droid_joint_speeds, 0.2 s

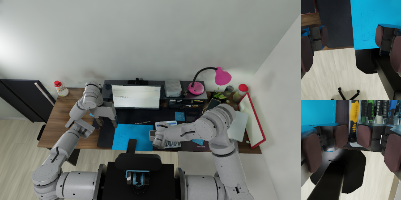R joints 44 113 124 102 140 -25 -112, 374 -99 74, 18 2 -98, 6 -100 -1, 18. L joints -150 -89 129 -110 -66 142 -77, 440 271 207, 0 0 -100, -13 -99 0, 98. Camera -104 -39 1334, 57 1 -82, 3 -100 1

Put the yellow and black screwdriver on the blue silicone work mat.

[-0.07, 0.12, 0.05, -0.15, 0.02, -0.07, 0.06, 0.83, 0.00, 0.00, 0.00, 0.00, 0.00, 0.00, 0.00, 0.09]
